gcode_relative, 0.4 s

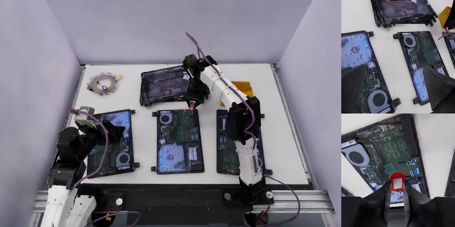R 381 -107 140, 15 2 -99, -35 -94 -7, 20. L 233 220 233, 88 -39 -28, -28 -89 35, 94. Camera -165 -11 950, 53 0 -85, -4 -100 -3

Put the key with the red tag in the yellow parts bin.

T1 G91 G1 X55.5 Y-95.2 Z5.6 A-1.7 B-12.6 C-0.6 S0.0
